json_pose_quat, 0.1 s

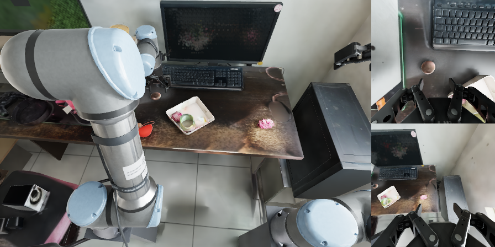R 366 -389 415, 46 -2 -89, -3 -100 1, 88. L 569 236 74, 0 0 -100, 5 -100 0, 74. Camera -102 11 790, 56 8 -83, 9 -100 -4
{"right": {"position": [0.366, -0.389, 0.415], "rotation": [0.006, 0.972, -0.015, 0.236], "gripper": 0.088}, "left": {"position": [0.569, 0.236, 0.074], "rotation": [0.001, -1.000, -0.023, 0.000], "gripper": 0.074}}

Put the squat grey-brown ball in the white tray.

{"left": {"position": [0.594, 0.265, 0.074], "rotation": [0.001, -1.000, 0.000, 0.000]}}
